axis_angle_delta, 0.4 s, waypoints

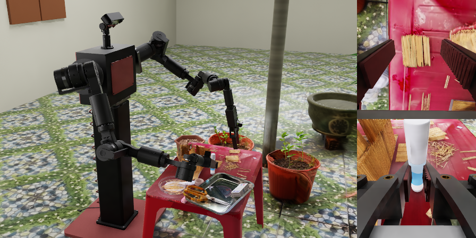R 536 -82 47, 4 86 -50, 100 -5 0, 14. L 596 202 45, 21 1 -98, 5 -100 0, 66. Camera 939 -1676 886, -32 88 -34, 94 34 0

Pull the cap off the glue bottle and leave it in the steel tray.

right rotation: -0.89 0.29 0.34 0.1; gripper: 0.7
left position: -2.9 -7.5 5.4; rotation: -0.23 -0.47 -0.86 20.9; gripper: 6.0
